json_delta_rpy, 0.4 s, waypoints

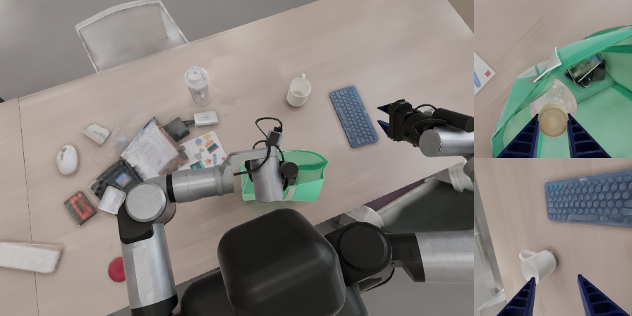R 320 -577 270, 63 -18 -76, -76 9 -65, 44. L 310 -162 235, 27 -24 -93, -66 -75 0, 29. Camera 130 14 1119, 26 -11 -96, -38 -92 0

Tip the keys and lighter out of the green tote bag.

{"right": {"position": {"x": 0.2, "y": 0.1, "z": 0.1}, "grip": 0.43}, "left": {"position": {"x": -2.1, "y": -1.4, "z": 98.2}, "rotation": {"roll": -5.2, "pitch": 0.0, "yaw": -5.6}, "grip": 0.00}}
